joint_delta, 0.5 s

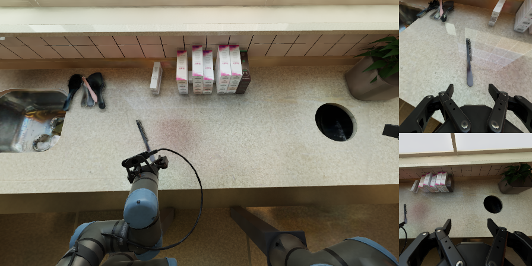R joints -74 -53 -110 -77 83 15, 374 -370 439, 52 1 -86, -1 -100 -2, 88. L joints -87 -89 -157 5 101 -18, 369 238 57, 49 20 -85, 38 -92 0, 88. Camera 289 40 728, 28 -2 -96, -2 -100 1

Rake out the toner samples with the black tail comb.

L499478502519503494468
